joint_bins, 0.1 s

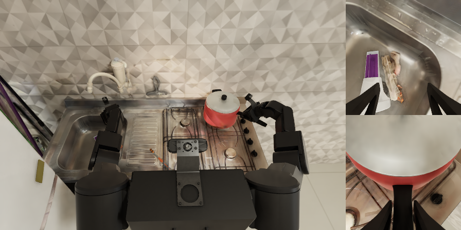R joints -46 36 12 -45 -38 65 52, 581 -351 286, 46 51 -72, 75 -66 1, 29. L joints 46 -16 -16 45 24 31 -55, 638 387 205, 46 28 -84, 53 -85 1, 65. Camera -188 34 1092, 69 0 -72, -1 -100 0

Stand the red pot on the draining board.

128 128 128 128 128 128 128 0 128 128 128 128 128 128 128 161
